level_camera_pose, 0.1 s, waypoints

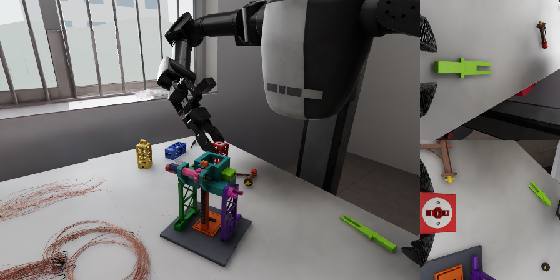R 31 342 739, 54 70 -46, -58 -9 -81, 44. L 468 440 431, -38 53 76, 89 0 45, 36. Camera 479, 0 38 93, 100 -1 0
R508586435554570454442491419044 L617610358462553576589500545036

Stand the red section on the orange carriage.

R509583436546569444429490430029 L617610358462553576589499545036
